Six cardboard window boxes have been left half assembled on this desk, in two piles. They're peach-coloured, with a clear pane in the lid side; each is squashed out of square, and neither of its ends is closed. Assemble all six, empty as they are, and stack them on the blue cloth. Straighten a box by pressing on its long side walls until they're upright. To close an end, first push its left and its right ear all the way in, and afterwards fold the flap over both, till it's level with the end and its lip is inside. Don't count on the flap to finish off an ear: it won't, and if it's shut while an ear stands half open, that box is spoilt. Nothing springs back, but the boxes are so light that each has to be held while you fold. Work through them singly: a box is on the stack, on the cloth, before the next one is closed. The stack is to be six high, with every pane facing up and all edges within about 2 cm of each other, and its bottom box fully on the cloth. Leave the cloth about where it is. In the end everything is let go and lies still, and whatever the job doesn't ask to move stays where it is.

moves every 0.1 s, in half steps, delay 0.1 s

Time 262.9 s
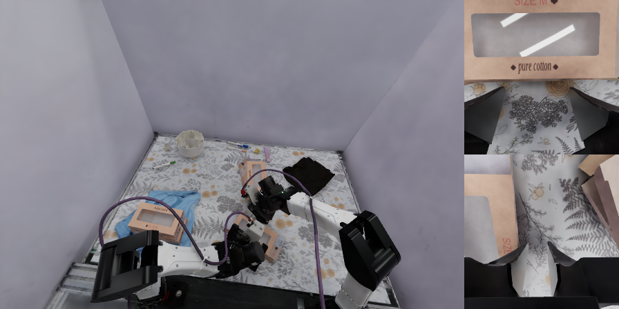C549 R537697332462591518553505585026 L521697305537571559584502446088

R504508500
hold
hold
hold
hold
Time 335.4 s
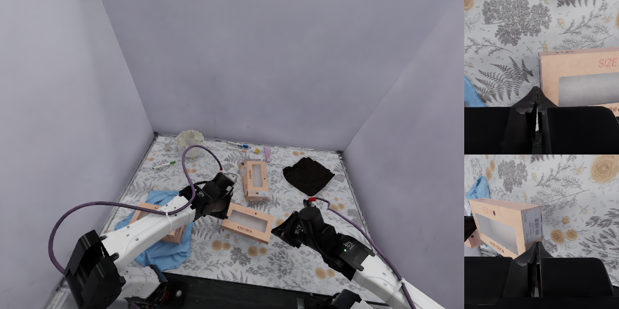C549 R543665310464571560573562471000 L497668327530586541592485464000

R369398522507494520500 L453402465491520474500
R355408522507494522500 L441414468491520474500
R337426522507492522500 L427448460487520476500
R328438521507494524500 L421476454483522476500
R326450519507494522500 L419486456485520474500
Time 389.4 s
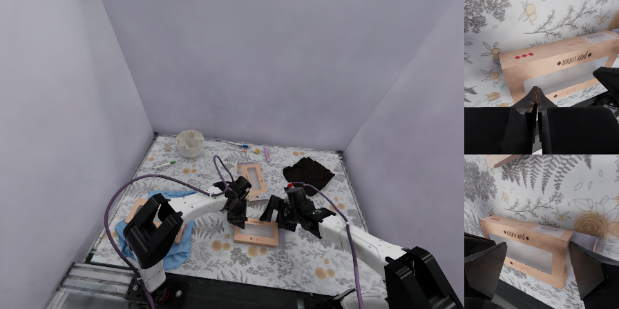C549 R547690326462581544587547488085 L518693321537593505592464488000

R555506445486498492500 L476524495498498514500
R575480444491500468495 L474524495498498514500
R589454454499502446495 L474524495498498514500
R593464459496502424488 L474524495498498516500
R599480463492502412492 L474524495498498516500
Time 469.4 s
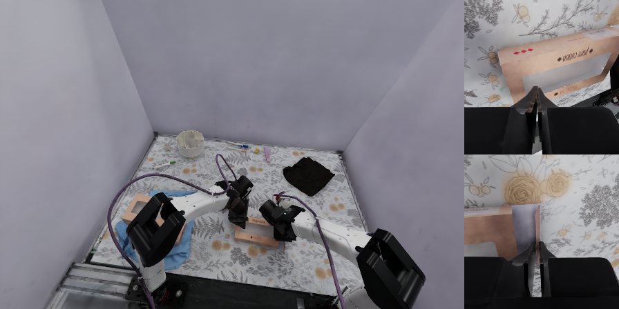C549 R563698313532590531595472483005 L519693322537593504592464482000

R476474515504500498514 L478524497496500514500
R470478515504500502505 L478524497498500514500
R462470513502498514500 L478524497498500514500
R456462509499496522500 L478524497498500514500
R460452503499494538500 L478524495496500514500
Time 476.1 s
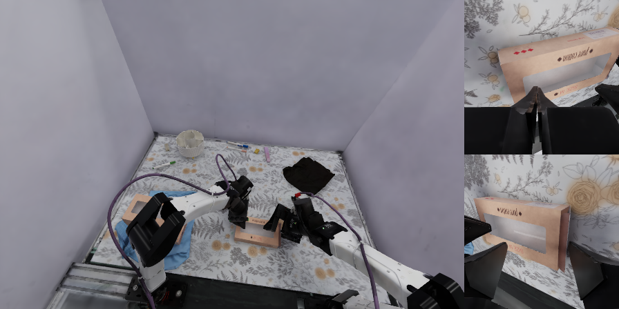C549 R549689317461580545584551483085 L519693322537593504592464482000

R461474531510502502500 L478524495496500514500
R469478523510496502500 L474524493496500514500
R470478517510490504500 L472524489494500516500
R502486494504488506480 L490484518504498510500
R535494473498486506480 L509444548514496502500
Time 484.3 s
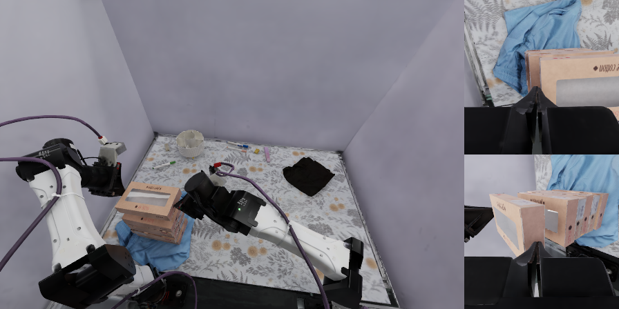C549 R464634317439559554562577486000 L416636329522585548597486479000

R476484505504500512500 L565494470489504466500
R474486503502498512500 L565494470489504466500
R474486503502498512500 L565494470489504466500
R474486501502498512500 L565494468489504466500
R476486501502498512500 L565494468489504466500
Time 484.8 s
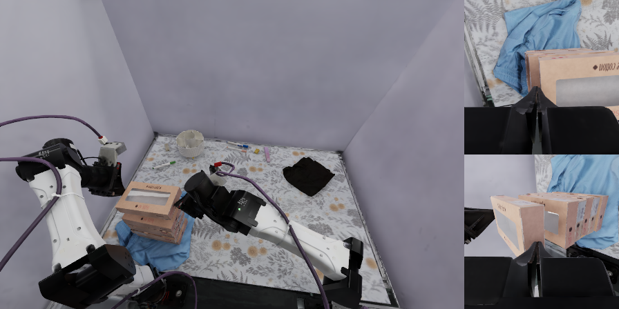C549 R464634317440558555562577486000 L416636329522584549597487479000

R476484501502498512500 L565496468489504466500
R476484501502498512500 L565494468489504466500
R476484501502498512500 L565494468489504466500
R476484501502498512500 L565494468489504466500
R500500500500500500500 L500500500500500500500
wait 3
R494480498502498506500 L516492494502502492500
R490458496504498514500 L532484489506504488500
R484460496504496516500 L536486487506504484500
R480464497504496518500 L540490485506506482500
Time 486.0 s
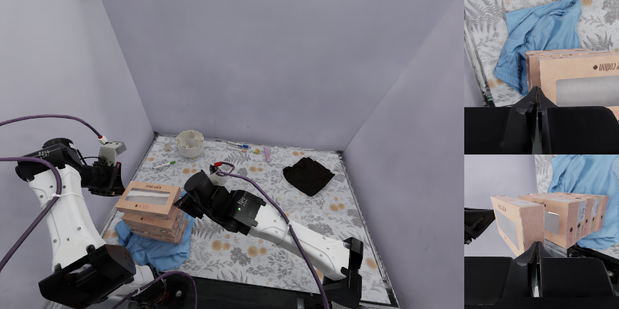C549 R463634317440558555561578486000 L416636329522584549597487478000

R474474495504496518500 L538498483503506480500
R468486495507496520500 L540508481501506478500
R466514493504496516500 L537522479499504476500
R466540491502496512500 L535532475497504476500
R468544489500496508500 L535530475497502476500
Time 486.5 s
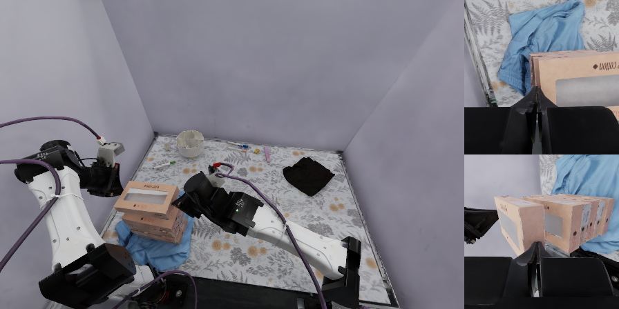C549 R461638318439556556560579486000 L414639329523584550597488477000

R468542489500496508500 L533524479499502478500
R474534491500498506500 L528524481496500482500
R478538495500498504500 L524528483490500486500
R482530494 L526522483490500486500
R484520494 L530518481490500484500
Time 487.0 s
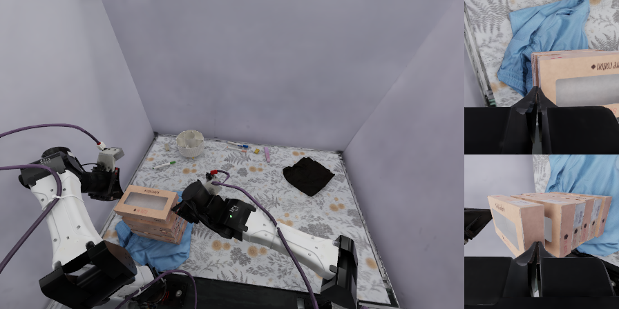C549 R459644317438557555560579486000 L412643329522583551597487478000

R486508496 L529516479490500484500
R488504496 L531516477490500484500
R488502498 L531516477490500484500
R490502496 L531518477490500484500
R490496498 L531514477490500484500
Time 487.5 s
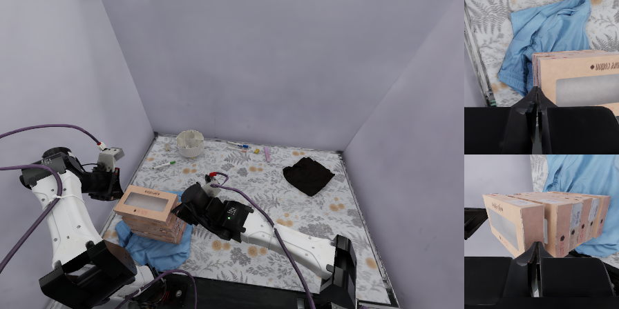C549 R459647317439558554561578486000 L412644329523584550597487478000

R488490498502500506500 L529506479492500486500
R488484500502500508500 L528502481492500488500
R488484500502500508500 L528502481492500486500
R488482500502500508500 L528502481492500486500
R488482500502500508500 L528502481492500486500
R488482500502500508500 L528502481492500488500
R488482500502500508500 L528502481492500488500
R488482500502500508500 L528502481492500486500
R488482500502500508500 L527502479492500486500
R488482500502500508500 L528502481492500486500
R488480502502500508500 L533494475498502484500
R486480504502500510500 L537488471502502482500
R484480504502500510500 L537492473502502484500
R486480504502500512500 L537496477502502484500
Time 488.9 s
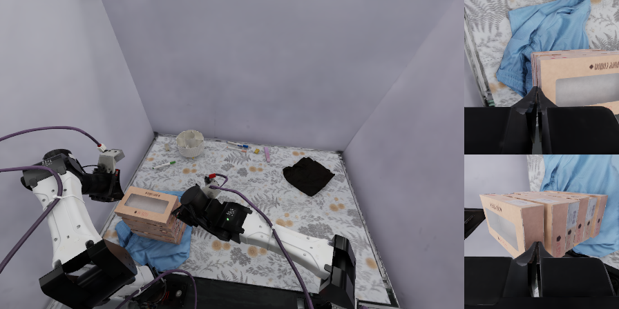C549 R459648316439558554562577486000 L412644328523583551597487478000

R488484502502500512500 L540504481500504484500
R490486502502500512500 L538512481498504482500
R492488502504500510500 L534514483498504484500
R496488502504500508500 L530512485500504488500
R512496500502500502500 L508512490496502492500
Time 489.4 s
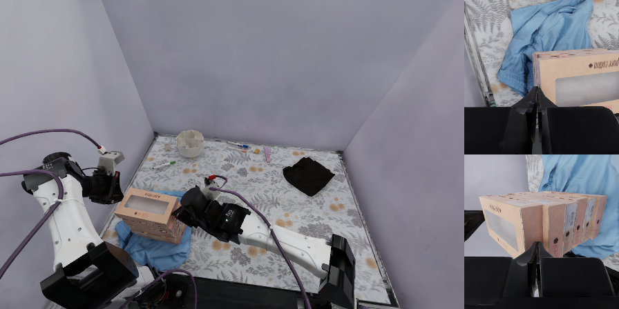C549 R458650317439557554561578486000 L411646329522583552597489477000

R530506497500502496500 L486514494490498496500
R532506495 L490512492490498496500
R532504495498500492500 L492510494490498496500
R530504495498500490500 L492502494
R532504495498500488500 L492502494
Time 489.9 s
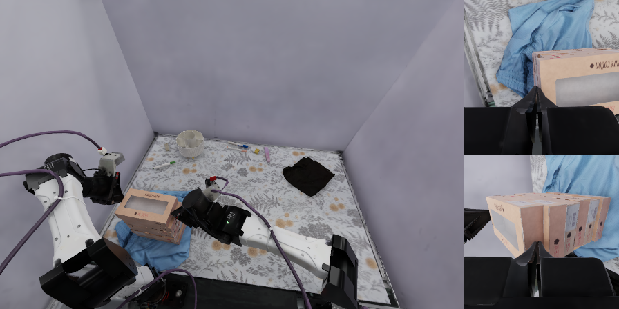C549 R458650317437555555558580487000 L411648329523583550596487477000

R532504495498500488500 L492502494
R532504495498500488500 L492502494
R530504495498500488500 L492502494
R528504497498500490500 L490502496
R524506497498500490500 L488500500
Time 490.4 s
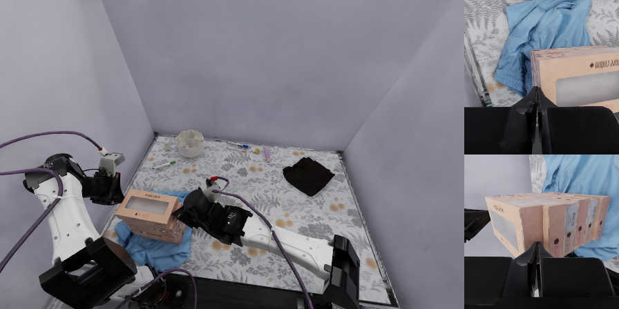C549 R459650316438556555559580486000 L412648327526584548596483478000

R520506499498500492500 L486498504502500506500
R514508502498500492500 L482498508504500508500
R510510502500500494500 L480496513506500510500
R506510502 L480496511506500510500
R502504502 L482496508506500508500
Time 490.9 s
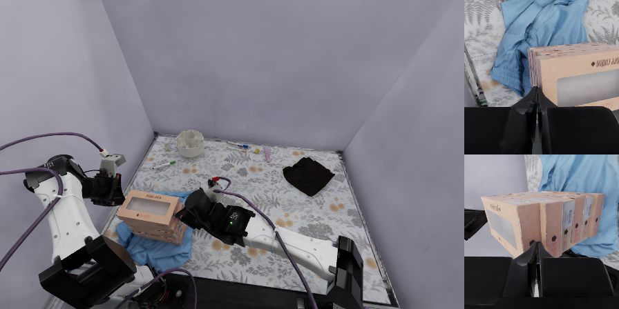C549 R461650315439558554561578486000 L412649326527585546596481478000

R502504502 L484496508506500508500
R502502504 L486498508504500508500
L490498506504500508500
L492498504
L496500502
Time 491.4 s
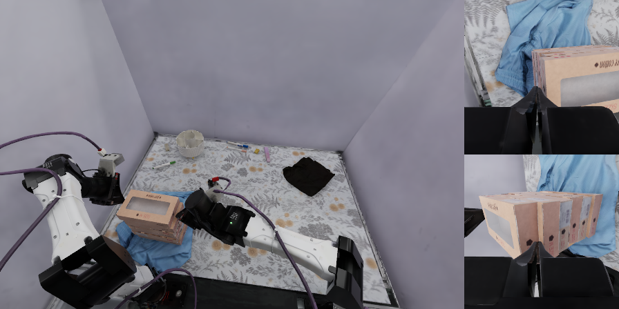C549 R461651315439558554562577486000 L411648328525584548596484478000

hold
hold
L504500496
L504500496
L504500496
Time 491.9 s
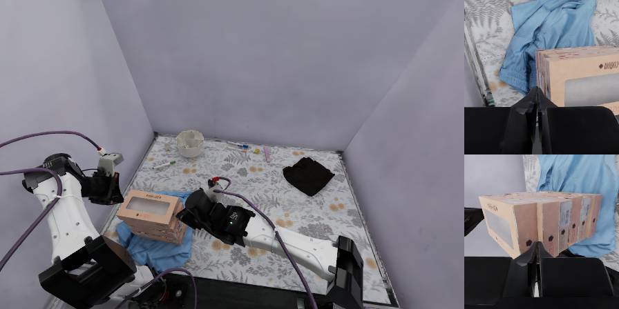C549 R462651316439558554562577486000 L410648328523584548597486479000

L504500496
L504500496
L504502498
L504504498
L504504498
R516492496496498496500 L502482502506502492500
R532486489494496490500 L500460508516502486500
R546448487496496494500 L495434522524498487500
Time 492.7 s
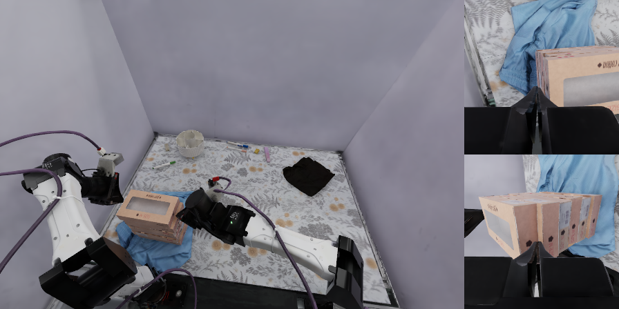C549 R464650316441560554563576485000 L409645327523583551597486478000

R550408483498494502500 L485414538530494489500
R557420480500492504540 L494432560524496493540
R563444478500492504540 L502454574516498496540
R569476478498494500540 L512476578510498494540
R569504476496494496540 L514482584508498496540
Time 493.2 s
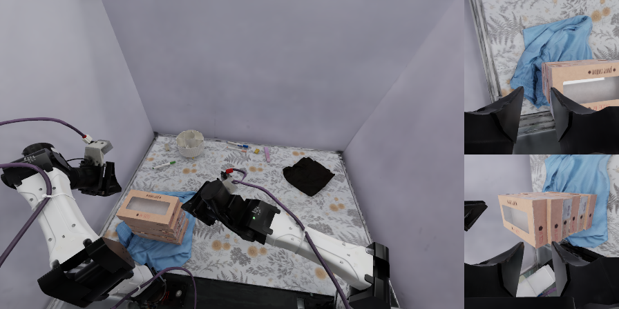C549 R477637314439557555561578487049 L409635337523577560597489477049

R565510478494494494540 L510478582510496496540
R567508476494492494538 L506476582510494498538
R571504476494494494516 L504476582510494498516
R577508472492494492509 L506476582508492500509
R571500478496496496500 L508480576508496498500
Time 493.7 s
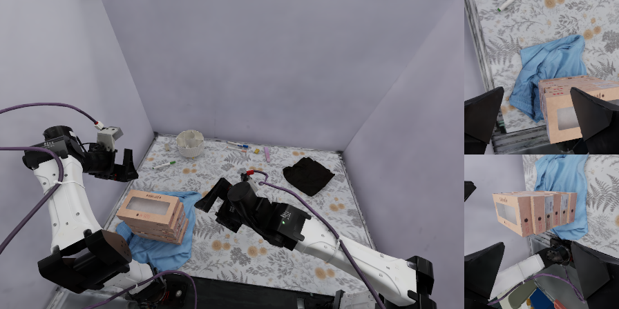C549 R490636312439558555562578486093 L413632348524574562596489476093

R564492486498500500500 L510482570506498496500
R540498491 L501486550504498496500
R516506492 L495490536
R498518492496496496500 L495494522
R492528492494496492500 L496496516
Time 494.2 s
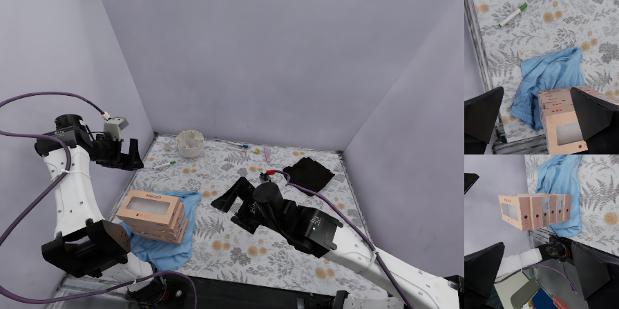C549 R499631311439555557559580487093 L414631355525573563596488475093

R492526492494496494500 L496496514
R492524494494496494500 L496496514
R494522496494496494500 L494498514
R494522496494496494500 L496500512
R494518496496496494500 L496500508
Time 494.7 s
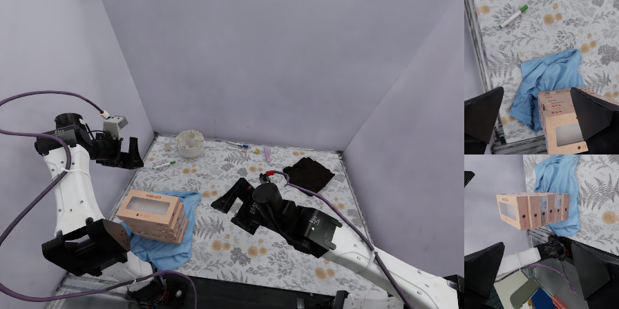C549 R499634310439557555561578486093 L414630356525573564596487476093

R496510498 L498498504
L498496502
R498492502
R498492502
R498492502
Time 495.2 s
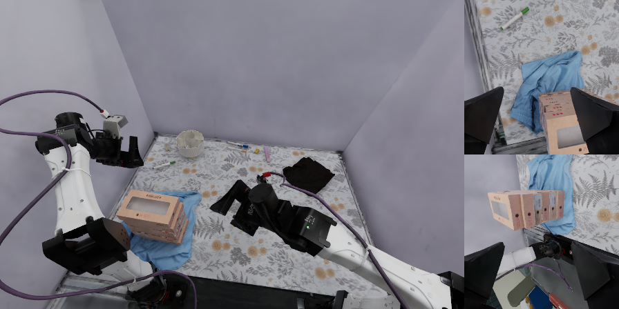C549 R499635310440559554562577485093 L414630357525572564596488476093

R498490502
R498492502
R498492502
R498492502
R498492502
R498494500
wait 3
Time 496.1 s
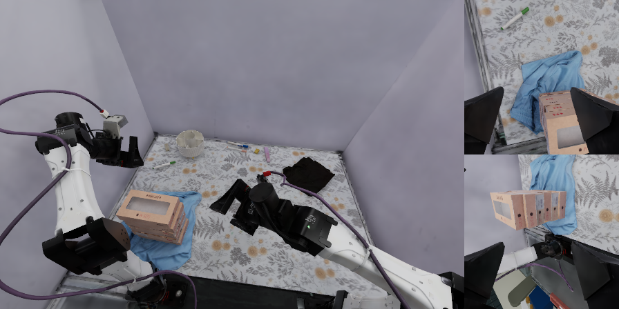C549 R499634310440558554562577486093 L414630357525572564596488476093

hold
hold
hold
hold
hold
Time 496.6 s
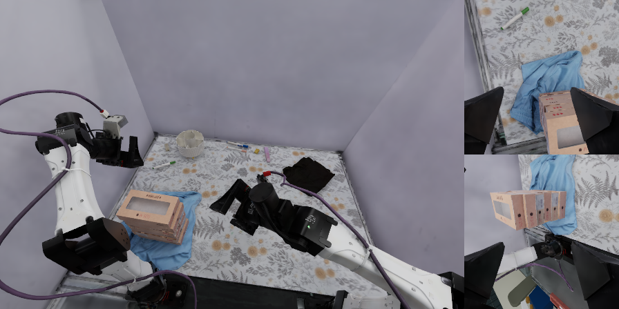C549 R499634310440558554562577486093 L414630357525572564596488476093

hold
hold
hold
hold
hold
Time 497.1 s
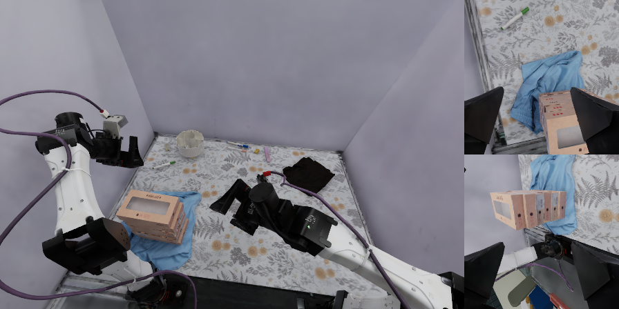C549 R499634310440558554562577486093 L414630357525572564596488476093

done
